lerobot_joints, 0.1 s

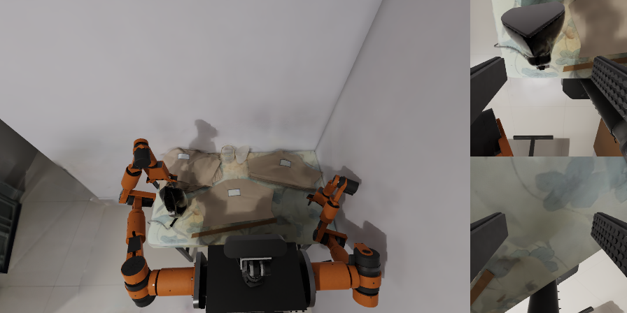R joints 132 -85 -72 -105 -13 146 15, 378 -393 109, -1 2 -100, -68 -73 -1, 73. L joints -153 -71 118 -112 -80 145 -74, 421 380 358, -3 -1 -100, 0 -100 1, 73. Camera -93 35 1338, 57 1 -82, -3 -100 -3
{"right_j1.pos": 131.7, "right_j2.pos": -85.4, "right_j3.pos": -72.0, "right_j4.pos": -104.7, "right_j5.pos": -13.5, "right_j6.pos": 145.8, "right_j7.pos": 15.5, "right_grip.pos": 100, "left_j1.pos": -153.4, "left_j2.pos": -70.8, "left_j3.pos": 117.8, "left_j4.pos": -112.0, "left_j5.pos": -80.4, "left_j6.pos": 145.4, "left_j7.pos": -73.7, "left_grip.pos": 100}

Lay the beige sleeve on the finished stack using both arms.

{"right_j1.pos": 132.1, "right_j2.pos": -86.4, "right_j3.pos": -73.3, "right_j4.pos": -103.4, "right_j5.pos": -13.4, "right_j6.pos": 145.0, "right_j7.pos": 15.0, "right_grip.pos": 100, "left_j1.pos": -152.9, "left_j2.pos": -73.0, "left_j3.pos": 119.5, "left_j4.pos": -112.5, "left_j5.pos": -79.5, "left_j6.pos": 144.8, "left_j7.pos": -77.6, "left_grip.pos": 89}
